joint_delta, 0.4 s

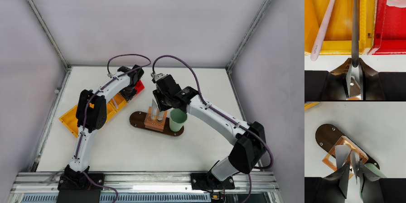R joints 40 92 79 -40 8 11, 319 -62 177, 55 28 -78, 44 -90 -1, 21. L joints -28 134 118 -69 -23 -75, 435 119 59, 26 31 -91, 75 -66 -1, 12. Camera -115 3 862, 55 -3 -83, -1 -100 3

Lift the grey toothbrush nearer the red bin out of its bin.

R506475559412504505501 L497438536437488534488
